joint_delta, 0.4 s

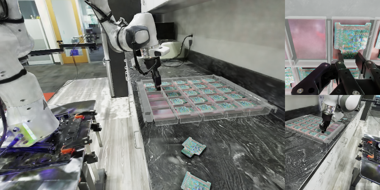R joints -1 16 12 -136 -22 162 34, 542 114 28, 20 -3 -98, 8 100 -1, 29. Camera 334 -521 324, 17 88 -45, 98 -21 -3

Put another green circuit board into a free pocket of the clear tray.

R492486512502517479485515
